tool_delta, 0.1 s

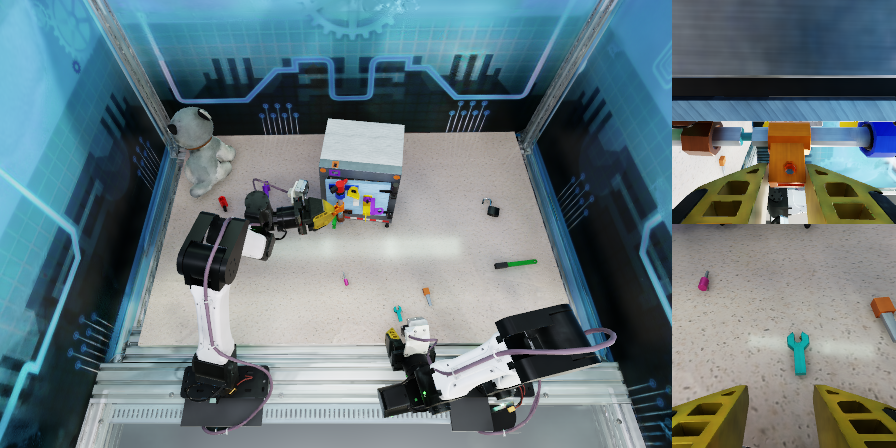R 144 945 260, -18 47 86, 98 8 17, 34. L -24 836 531, 99 -1 14, -1 -100 0, 19. Camera 984, -1 86 51, 100 1 0

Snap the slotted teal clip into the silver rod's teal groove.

R507512506497507491501 L500500500500500500481
